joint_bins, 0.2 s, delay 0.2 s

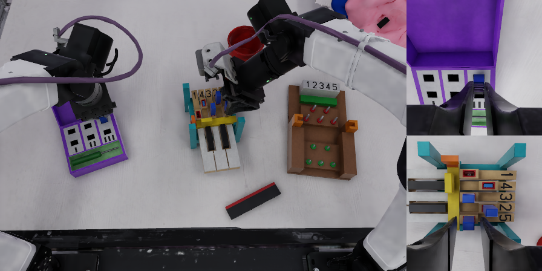R joints 26 109 83 -48 -39 -66, 327 -54 105, -10 67 -73, 99 14 0, 29. L joints -20 94 61 -37 -18 -36, 328 227 69, 40 18 -90, 35 -94 -3, 13. Camera -3 6 699, 40 -1 -92, -1 -100 1

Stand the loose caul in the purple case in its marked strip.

128 128 128 128 128 128 80 128 128 128 129 128 128 0
